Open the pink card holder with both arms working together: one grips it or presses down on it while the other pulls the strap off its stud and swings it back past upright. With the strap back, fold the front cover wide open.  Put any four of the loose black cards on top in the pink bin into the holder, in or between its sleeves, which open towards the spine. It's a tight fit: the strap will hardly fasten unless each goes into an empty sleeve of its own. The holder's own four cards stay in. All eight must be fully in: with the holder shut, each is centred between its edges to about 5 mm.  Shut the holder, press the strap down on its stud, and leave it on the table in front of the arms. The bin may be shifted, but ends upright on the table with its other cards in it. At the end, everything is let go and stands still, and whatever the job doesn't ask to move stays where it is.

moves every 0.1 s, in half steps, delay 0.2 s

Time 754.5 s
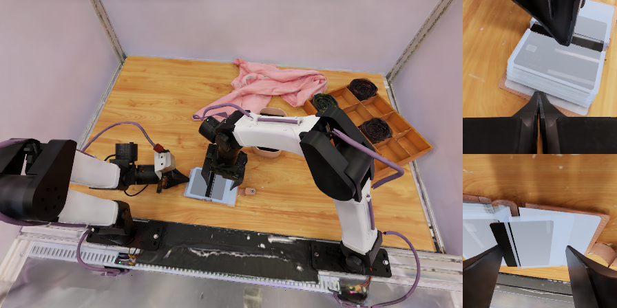C559 R487676327484599499597515483069 L462674330593532519519503402000

R484508501505498506500 L491518493491496507500
R484508501505498506500 L491518493491496507500
R484508501505498506500 L491518493491496507500
R486508501505498506495 L491518493491496507500
R490508501505500508495 L491518493491496507500
R492508501505500508492 L491518493491496507500
R496508500505500508494 L491518493491496507500
R498508500505500508490 L491518493491496507500
R496508500505498508493 L491518493491496507500
R498506500505498510491 L491518493491496507500
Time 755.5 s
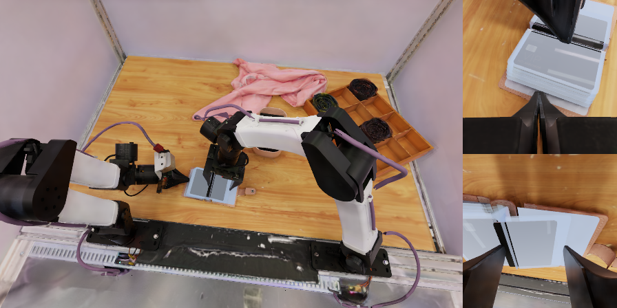C559 R487677327483599500597517483062 L462674330593532519519503402000

R498504500505498510494 L491518493491496507500
R496504500503498510500 L491518493491494507500
R494504501503498508500 L491518493491494507500
R494504501501498506500 L491518493491496507500
R494504499501498506500 L491518493493496509500
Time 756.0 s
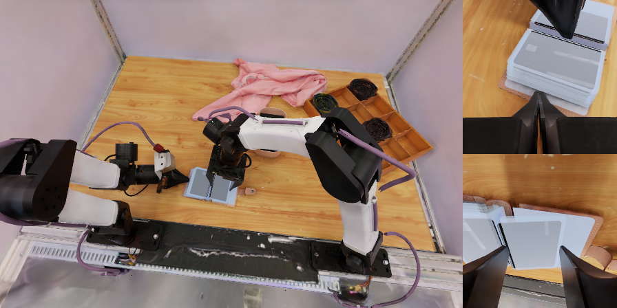C559 R488677327481598501597519483055 L462674330593532519519503402000

R494504501501498506500 L491518493493496509500
R494504499501498506500 L491518493491496507500
R494504501503498506500 L491518493491494507500
R494504499501498506500 L491518493491496507500
R508500497499498492509 L491518493491496507500
R520496496496498478509 L491518493493496509500
R528496495496498474510 L491518493491496507500
R536498495497498472500 L491518493491496507500
R537484493500498476507 L490496497491494507500
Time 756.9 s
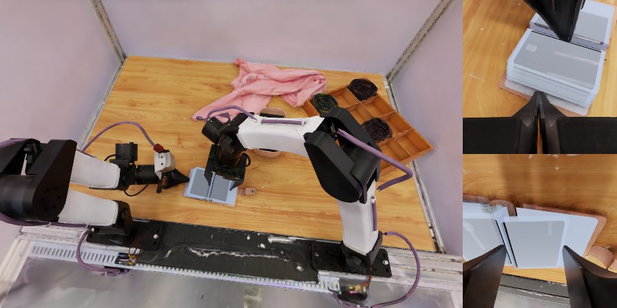C559 R487677327484599500597516483063 L462674330593532519519503402000

R534472495500498478505 L488476499491494507500
R506452499501498486509 L471468489491498509500
R478434502501498492506 L458464482493506507500
R442432507502498496511 L449472474494512505500
R426442507502498496507 L454482458496518500500
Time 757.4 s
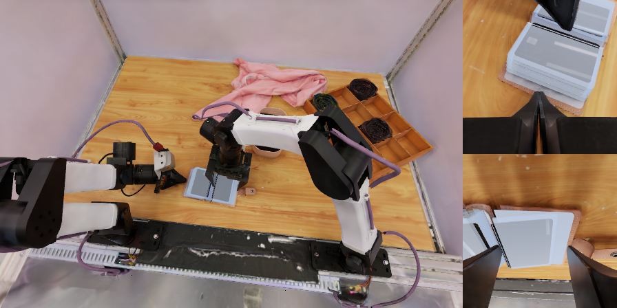C559 R491675327495600499598504483075 L457672330589539522523501403000

R444462499499500494505 L476486452498520496500
R457478494495502492507 L490484461501518494500
R469482495495504490507 L498478480509514493500
R462480501497504492505 L498478496509508493500
R464478499 L497480506509502493500
